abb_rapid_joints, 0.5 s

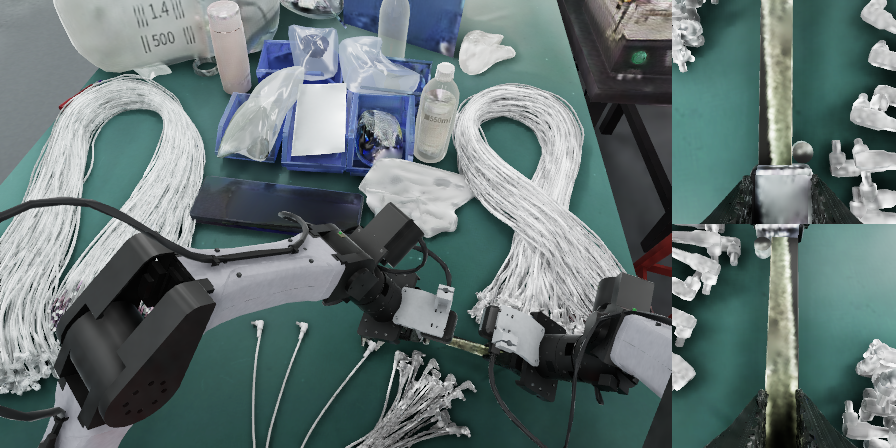R joints -17 102 52 -30 -41 -95, 328 -245 32, 31 58 -75, 95 -23 21, 16. L joints -41 129 94 -29 21 60, 352 -131 33, 6 -54 -84, -95 23 -21, 28. Camera 1 -59 716, 61 8 -79, 14 -99 0
T_ROB_R: MoveAbsJ [-17.1,102.1,51.5,-30.3,-40.7,-95.2], vmax, fine, tool0;
T_ROB_R: g_MoveTo 15.9;
T_ROB_L: MoveAbsJ [-41.1,129.1,94.2,-29.0,21.5,60.1], vmax, fine, tool0;
T_ROB_L: g_MoveTo 28.1;

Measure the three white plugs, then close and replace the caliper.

T_ROB_R: MoveAbsJ [-17.0,102.2,51.3,-30.0,-42.0,-95.9], vmax, fine, tool0;
T_ROB_R: g_MoveTo 0.0;
T_ROB_L: MoveAbsJ [-41.3,129.7,94.4,-27.6,23.3,59.0], vmax, fine, tool0;
T_ROB_L: g_MoveTo 0.0;
